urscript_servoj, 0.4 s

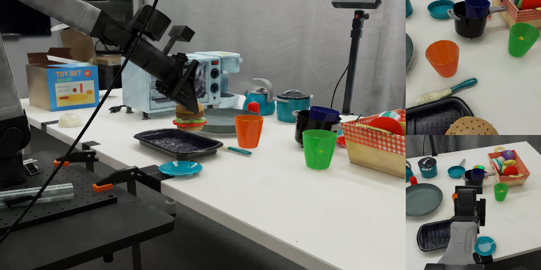R joints -17 81 52 -6 2 1, 380 -118 136, 78 -26 -57, -32 -95 0, 59. Camera -220 -892 328, 62 74 -26, 77 -64 0
servoj([-0.2898, 1.4091, 0.9152, -0.1077, 0.0316, 0.0163])
rq_move(51)

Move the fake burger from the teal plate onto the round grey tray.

servoj([-0.1626, 1.5422, 1.0439, -0.1225, 0.0889, 0.0562])
rq_move(192)
